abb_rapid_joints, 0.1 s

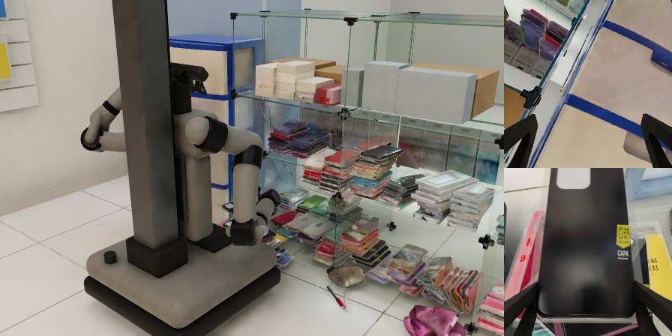R joints 26 30 -18 -133 -30 24 -66, 331 4 183, 14 75 -65, 98 -18 0, 78. L joints 43 71 125 -141 29 -37 -90, 283 244 637, 77 -1 -64, -31 86 -40, 90. Camera -1043 -1102 1031, 73 59 -34, 63 -78 0
T_ROB_R: MoveAbsJ [26.3,29.5,-18.0,-132.6,-29.6,24.0,-66.0], vmax, fine, tool0;
T_ROB_R: g_MoveTo 77.5;
T_ROB_L: MoveAbsJ [43.2,71.4,125.4,-141.3,29.1,-36.7,-89.8], vmax, fine, tool0;
T_ROB_L: g_MoveTo 89.6;

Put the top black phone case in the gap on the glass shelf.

T_ROB_R: MoveAbsJ [27.1,29.5,-18.5,-133.6,-30.3,23.5,-64.8], vmax, fine, tool0;
T_ROB_R: g_MoveTo 54.4;
T_ROB_L: g_MoveTo 89.4;
